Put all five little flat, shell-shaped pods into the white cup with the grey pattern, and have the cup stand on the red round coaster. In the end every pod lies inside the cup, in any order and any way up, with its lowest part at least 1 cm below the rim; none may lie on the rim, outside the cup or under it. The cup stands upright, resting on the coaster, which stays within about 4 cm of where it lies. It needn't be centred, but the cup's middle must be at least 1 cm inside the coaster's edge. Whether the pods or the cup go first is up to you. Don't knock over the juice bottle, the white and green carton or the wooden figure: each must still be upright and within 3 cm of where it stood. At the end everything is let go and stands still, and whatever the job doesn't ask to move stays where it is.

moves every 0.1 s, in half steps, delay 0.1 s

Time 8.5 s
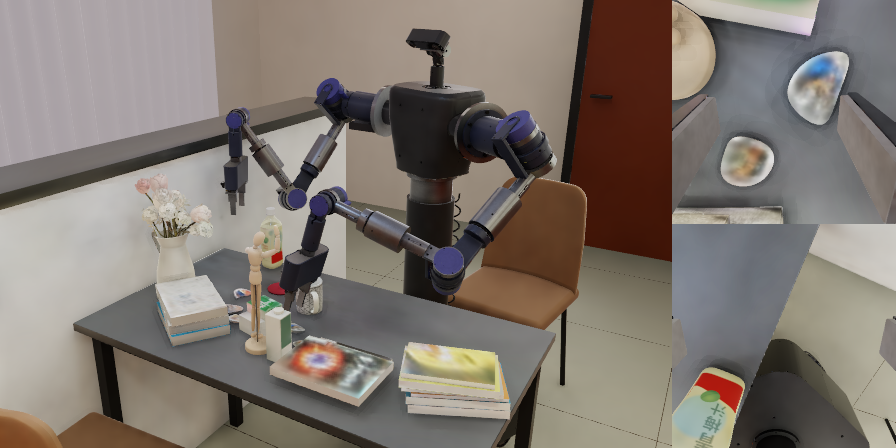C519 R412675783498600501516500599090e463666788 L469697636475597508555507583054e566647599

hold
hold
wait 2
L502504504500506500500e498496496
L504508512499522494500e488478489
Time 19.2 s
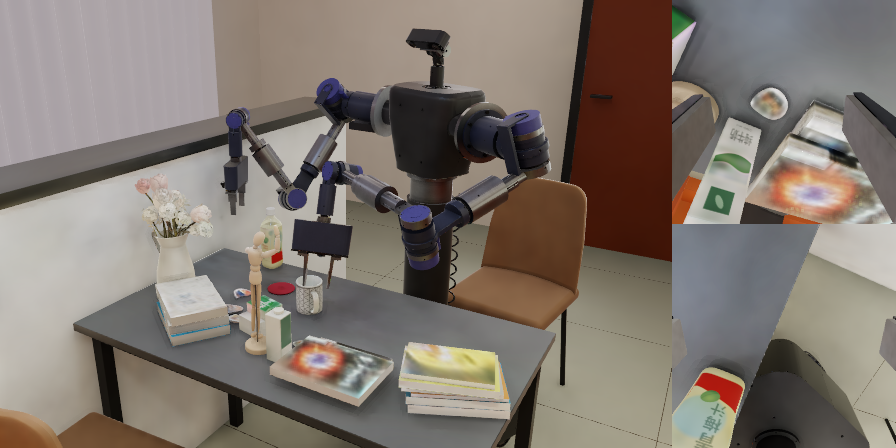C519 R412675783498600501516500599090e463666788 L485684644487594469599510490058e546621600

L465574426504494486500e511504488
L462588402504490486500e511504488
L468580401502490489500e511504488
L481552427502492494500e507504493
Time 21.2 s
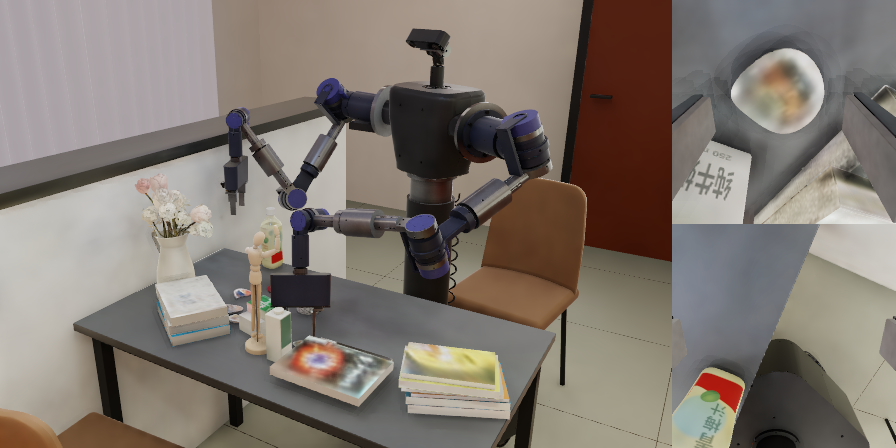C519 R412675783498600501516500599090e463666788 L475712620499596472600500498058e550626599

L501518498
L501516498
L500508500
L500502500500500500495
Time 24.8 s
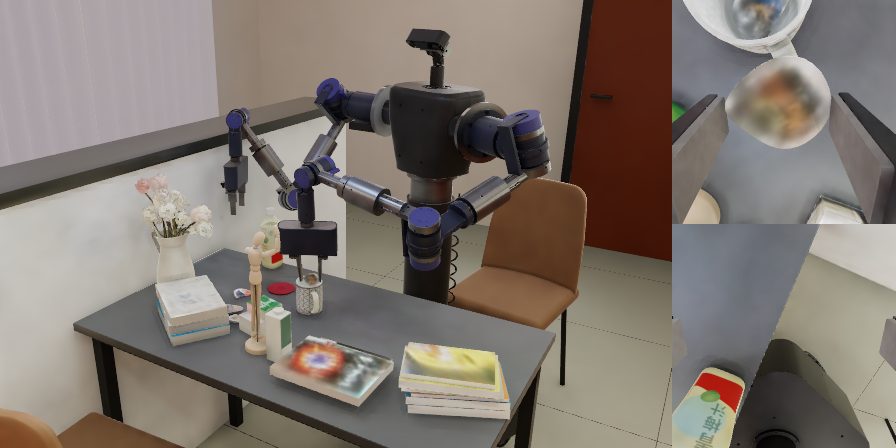C519 R412675783498600501516500599090e463666788 L480684661503598521599500489046e549622597

L495508569514500497500e493534543
L500502514
hold
hold
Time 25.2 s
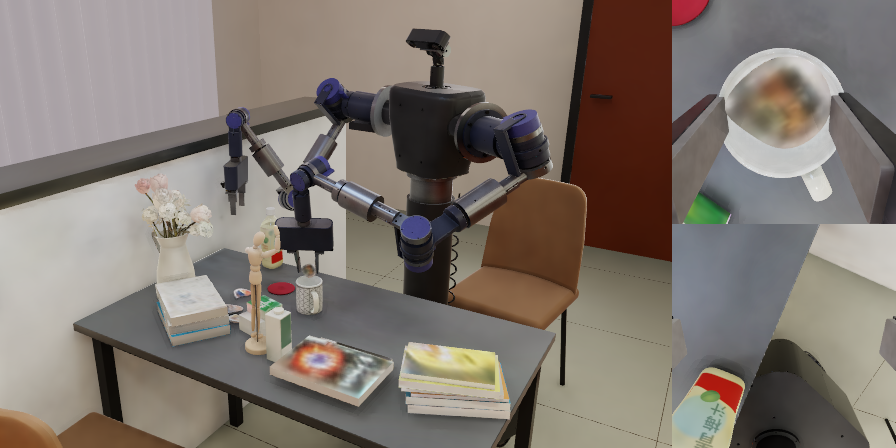C519 R412675783498600501516500599090e463666788 L479686675504595530599500488046e547630607

hold
L499506497e503504499
L500520493e508512498
L501522491e508512498
L501512496e506506499
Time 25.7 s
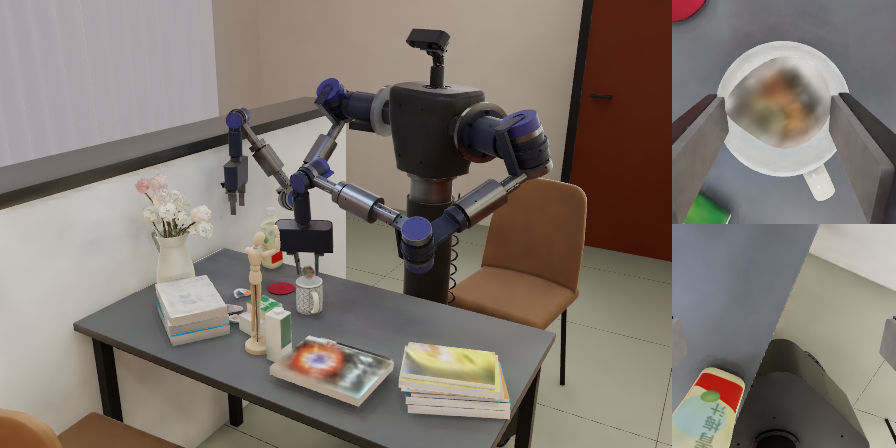C519 R412675783498600501516500599090e463666788 L479688674504595530599500488046e548631607

hold
hold
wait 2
L500506500
L500512500
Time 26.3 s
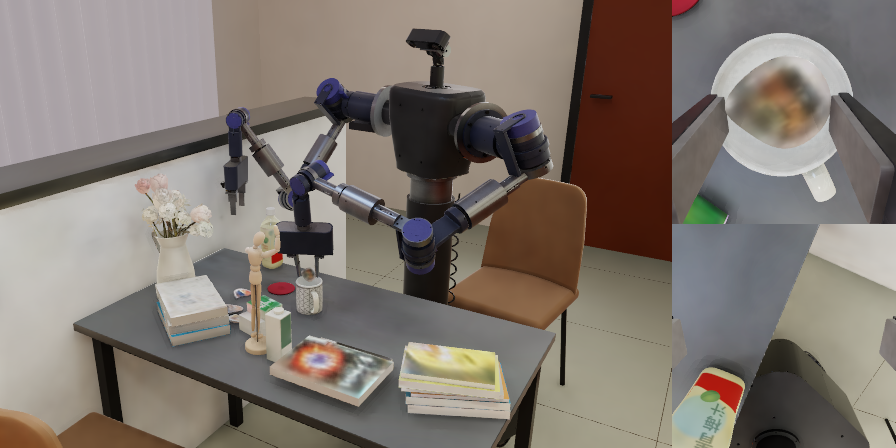C519 R412675783498600501516500599090e463666788 L479689674504595530599500488046e548632607

L502512501
L502512501
L500510500
L500504500500500500514
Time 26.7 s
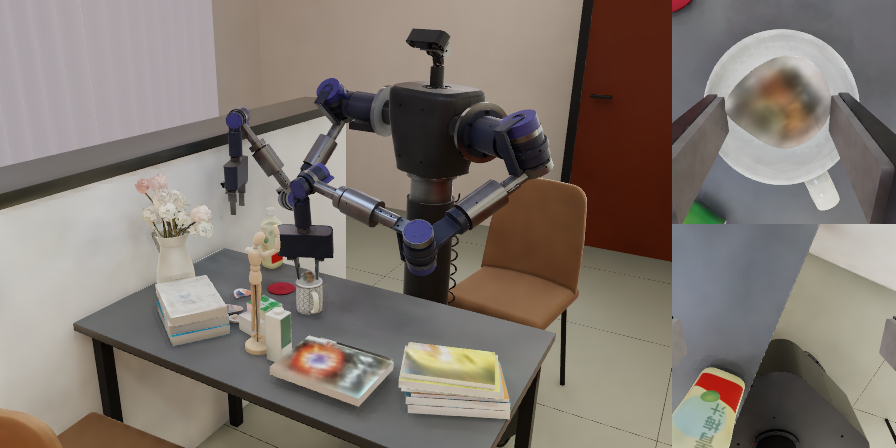C519 R412675783498600501516500599090e463666788 L479691674504595530599500488046e549633607

L500500500500500500508
hold
hold
hold
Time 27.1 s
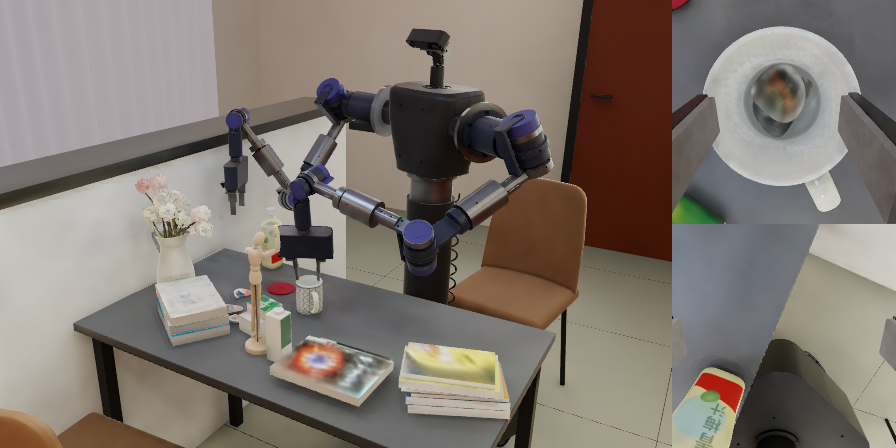C519 R412675783498600501516500599090e463666788 L479691674504595530599500488054e549633607

hold
hold
L500488500500500500536
L500476500500500500536
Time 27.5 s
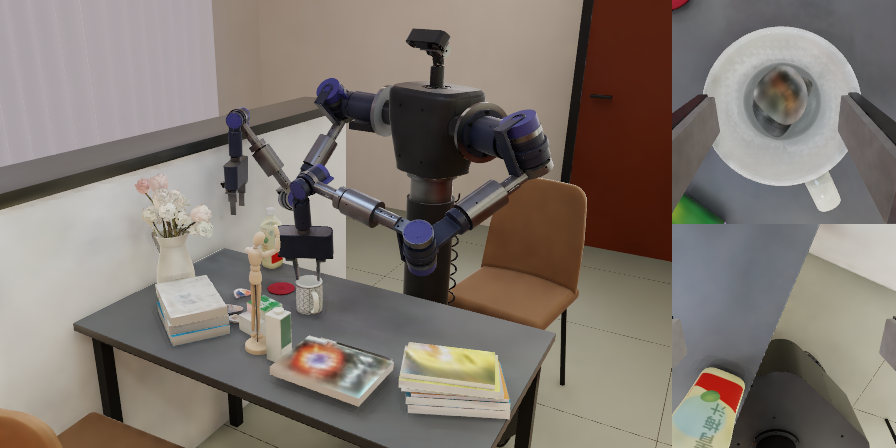C519 R412675783498600501516500599090e463666788 L479691674504595530599500488063e549633607

L501472498500500500518
L500484500
L500496500
hold
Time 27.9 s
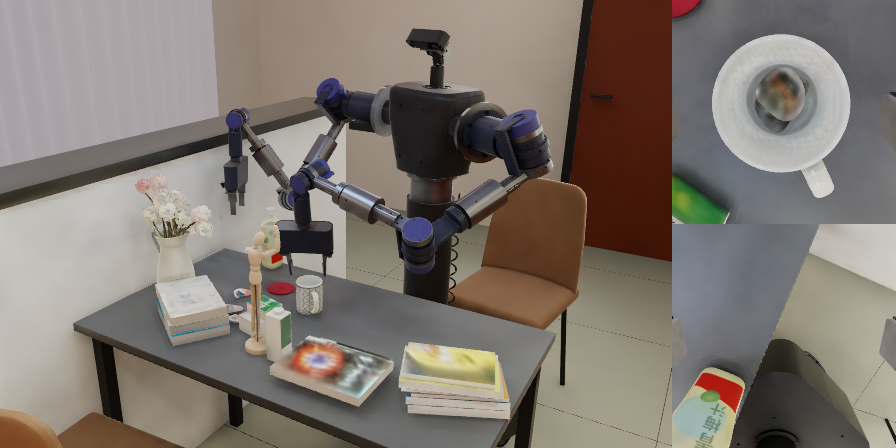C519 R412675783498600501516500599090e463666788 L479687674504595530599500488090e548632607

hold
L501506503e503504499
L502520508504500501500e508512498
L503524507507500500500e511514495
L503514502e507508497
hold
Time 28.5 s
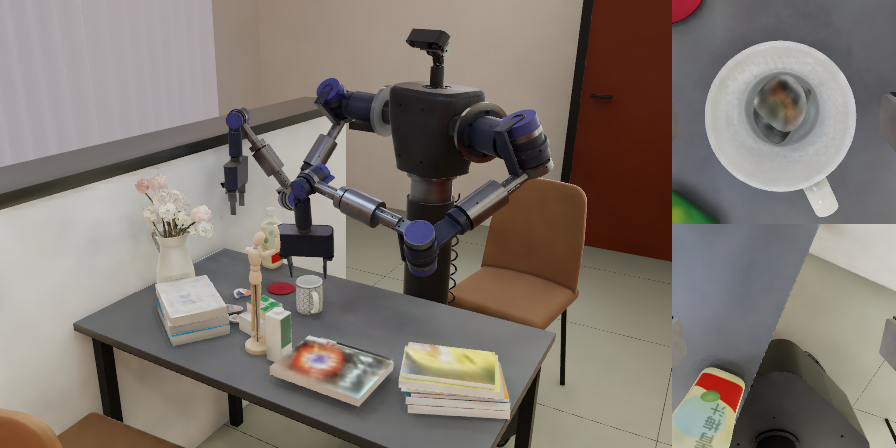C519 R412675783498600501516500599090e463666788 L479690675503594533599500488090e549633606

hold
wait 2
L500506500
L500514500
L500514500
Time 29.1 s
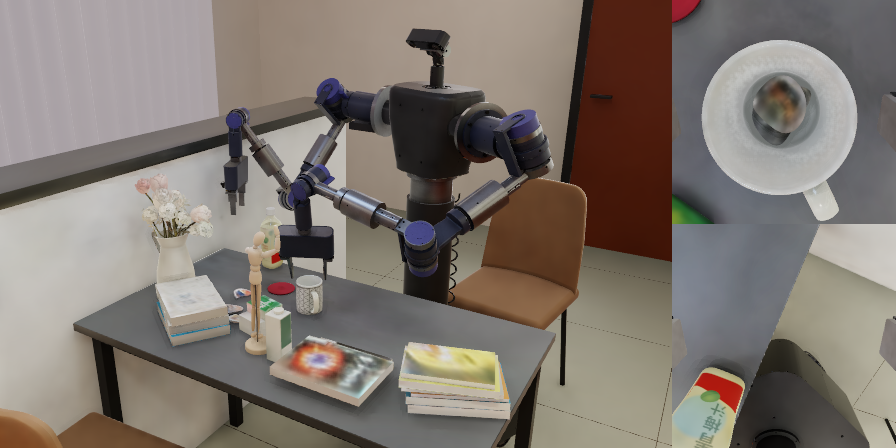C519 R412675783498600501516500599090e463666788 L479691675504594533599500488090e550634606

L500514500
L500518500
L501522498
L501522498
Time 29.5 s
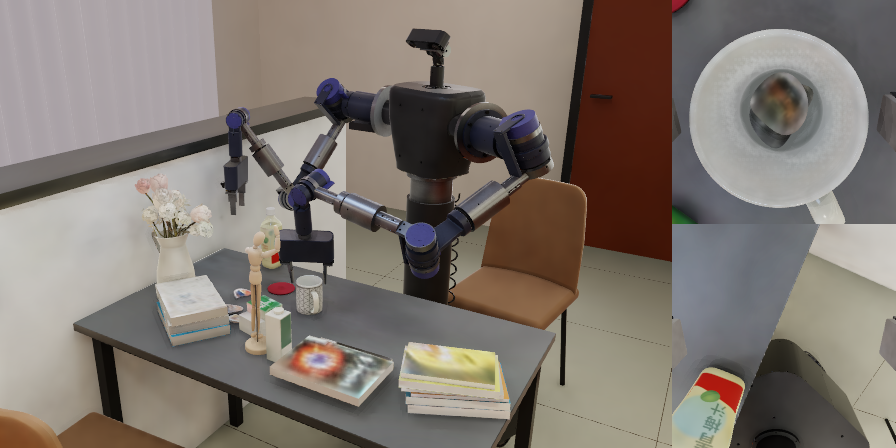C519 R412675783498600501516500599090e463666788 L479695675504594533599500488090e550635607

L500518500
L500516500
L500516500
L500516500
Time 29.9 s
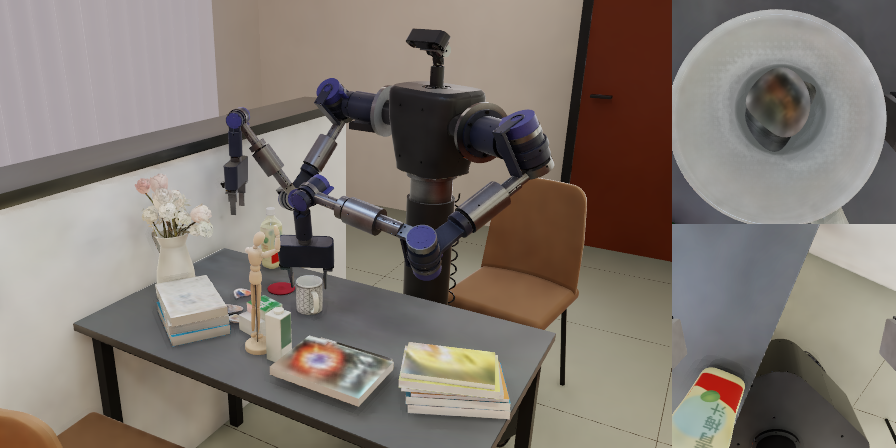C519 R412675783498600501516500599090e463666788 L479698675504594533599500489090e551636607

L500512500
L500510500
L500510500
L500506500500500500495
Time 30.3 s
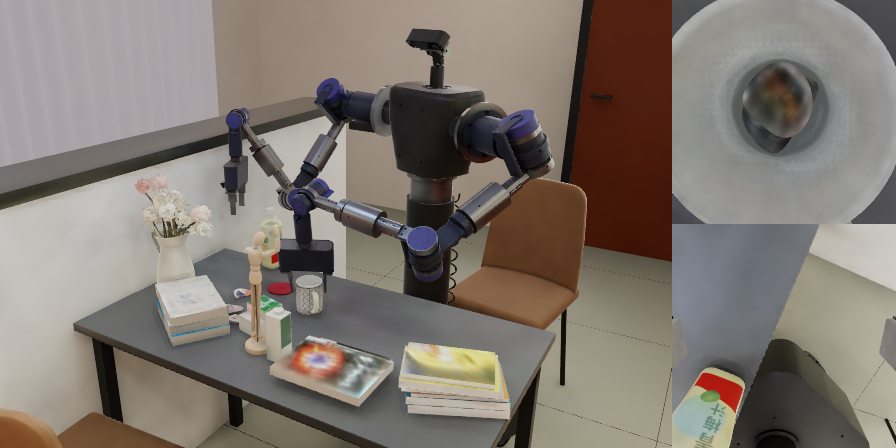C519 R412675783498600501516500599090e463666788 L479701674504594533599500489090e552637607

L500502500500500500495
L500500500500500500490
L500500500500500500490
L502500501500500500490
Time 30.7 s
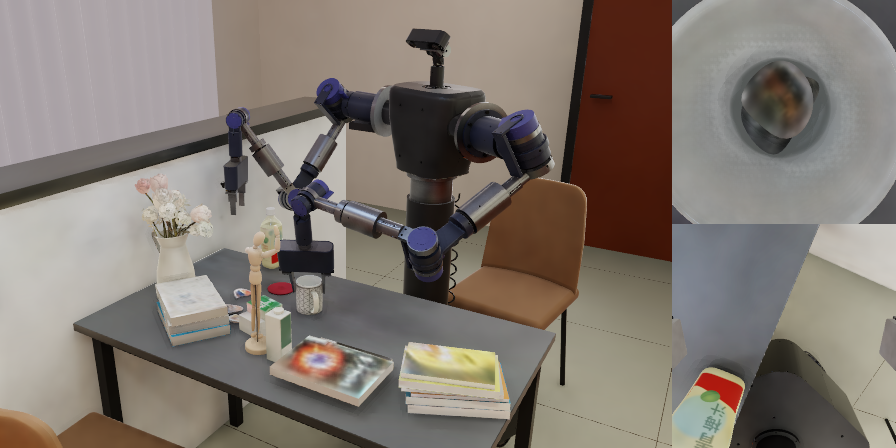C519 R412675783498600501516500599090e463666788 L479701674504594533599500489080e552638607

L500500500500500500495
L500500500500500500495
L500488500500500500495
L500476500500500500505
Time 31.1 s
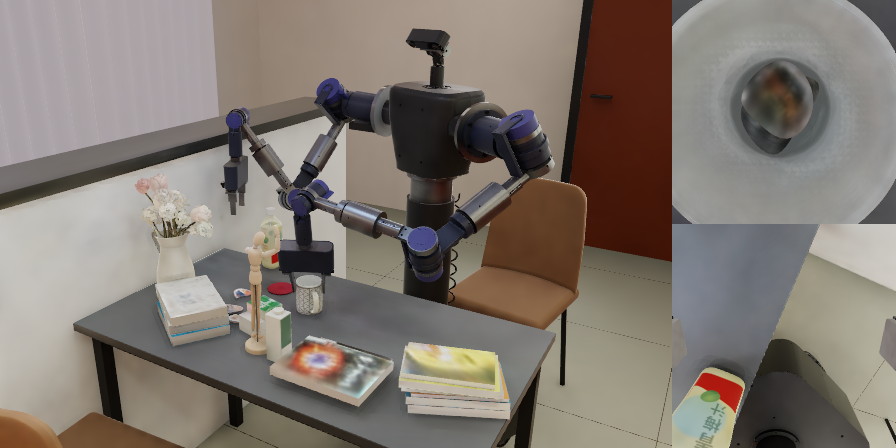C519 R412675783498600501516500599090e463666788 L479701674504594533599500489080e552637607

L500472500
L500482500
L500494500
hold
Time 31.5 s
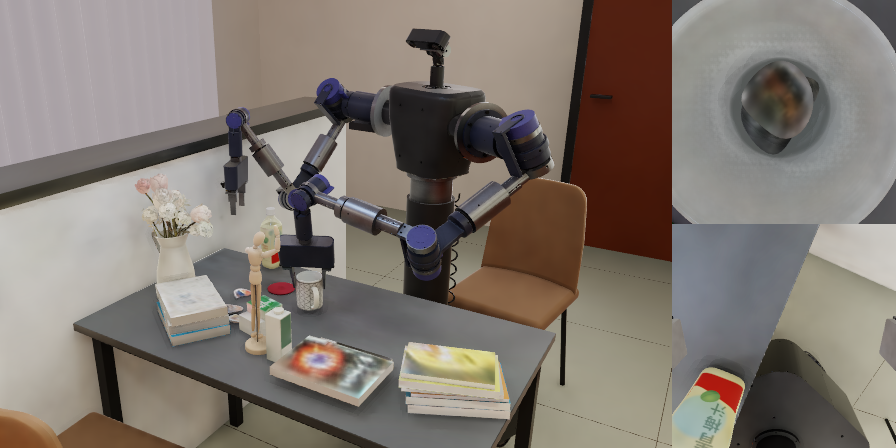C519 R412675783498600501516500599090e463666788 L480698675504594533599500488080e550636607

hold
L489498519501496498500e488490511
L463490566502486497500e459464535
L433480614502476497500e429434566
L415470638500468500500e419410588
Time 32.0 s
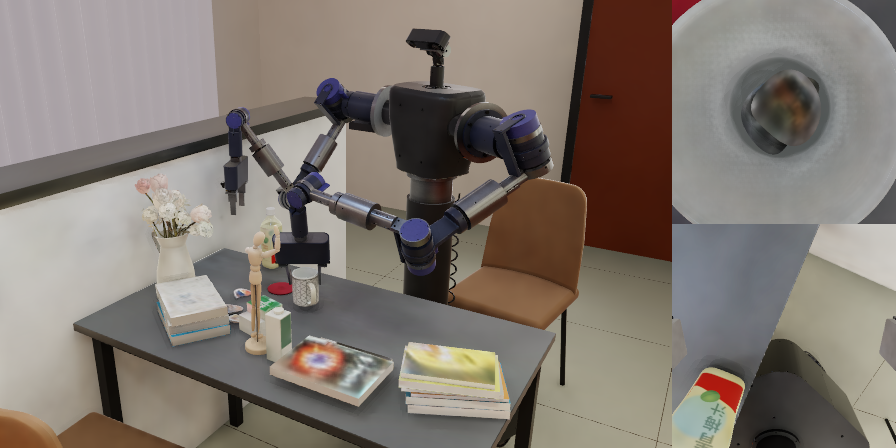C519 R412675783498600501516500599090e463666788 L474697684503594534600498497080e545631612

L407468628496464502500e425402594
L416466600497468505500e444412587
L443474560499478504500e469444556
L476488522499492502500e489476524
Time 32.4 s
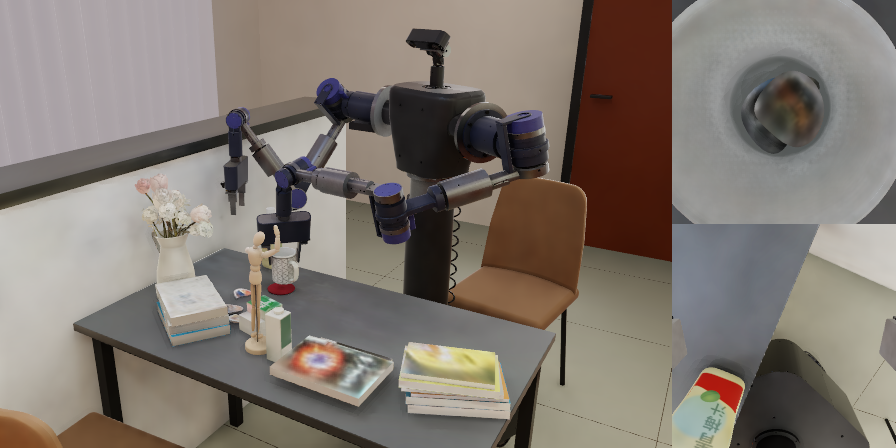C519 R412675783498600501516500599090e463666788 L457691708494594533598499521080e532614629

L493496503
hold
hold
hold
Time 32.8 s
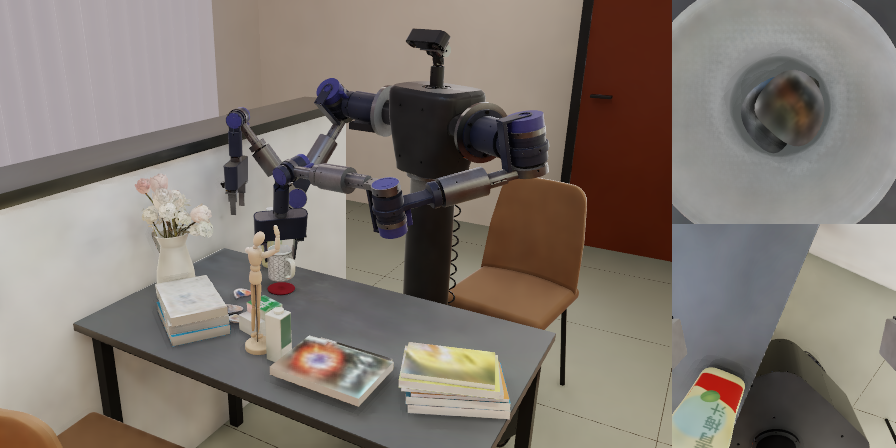C519 R412675783498600501516500599090e463666788 L455690709493594532597500523080e531612632

L500512500
L500524500
L500528500
L502528501
L502528501
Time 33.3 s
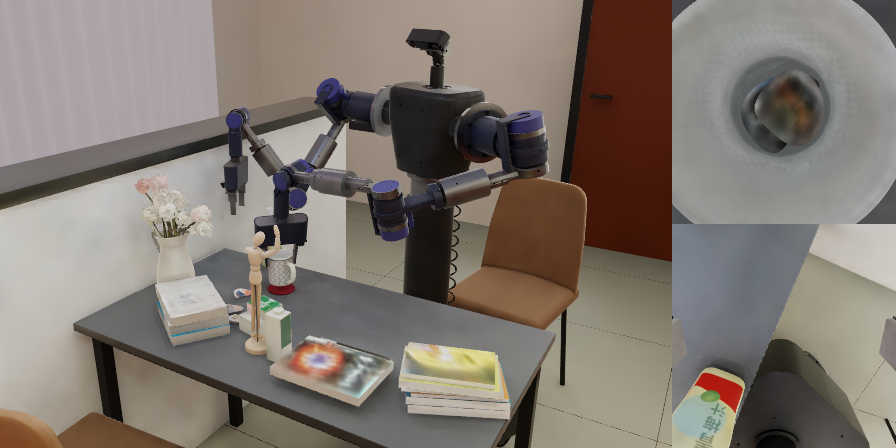C519 R412675783498600501516500599090e463666788 L455695708493594532597499523080e531614632

L500530500
L500528500
L500520500
L500514500
